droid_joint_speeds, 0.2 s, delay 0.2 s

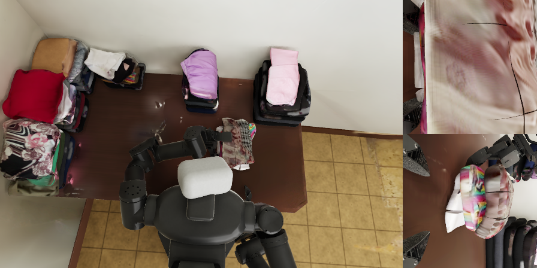R joints 77 -20 16 -131 3 -19 -25, 161 -182 42, 91 0 -42, 0 -100 0, 92. L joints -47 17 -69 -111 -7 77 -59, 357 -93 13, -2 -42 -91, -100 4 0, 92. Camera 1 5 1294, 32 1 -95, 6 -100 1

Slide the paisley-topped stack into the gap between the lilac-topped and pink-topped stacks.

[-0.56, 0.11, 0.17, 0.34, -0.03, 0.02, -0.22, 0.00, 0.31, 0.56, 0.42, -0.50, 0.13, -0.14, -0.03, 0.00]
